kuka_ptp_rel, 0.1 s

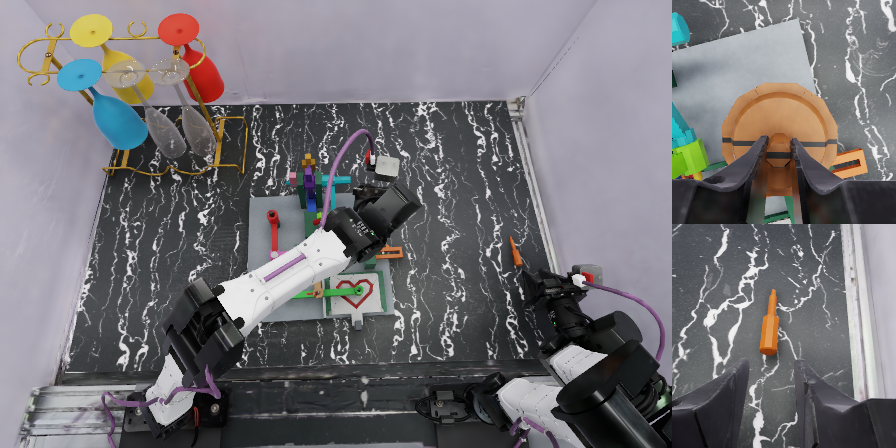R joints -58 88 11 49 -58 -25, 257 -461 61, 97 5 -25, 6 -100 3, 34. L joints -54 127 109 -35 -28 -32, 377 -95 121, 69 -15 -71, -20 -98 0, 16. Camera 73 -3 839, 37 -2 -93, -2 -100 1

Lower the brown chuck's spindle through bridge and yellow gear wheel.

R: GRIP(34.1)
L: PTP_REL {A1 0.02, A2 -0.08, A3 -0.27, A4 0.23, A5 0.01, A6 0.02}
L: GRIP(11.1)
